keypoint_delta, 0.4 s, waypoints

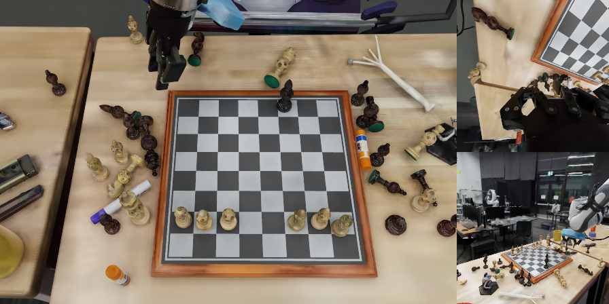R -131 585 452, -28 94 -19, 38 -7 -92, 42. Camera 693, -1 89 45, 100 1 0

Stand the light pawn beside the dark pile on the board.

R404502640550510535563518540
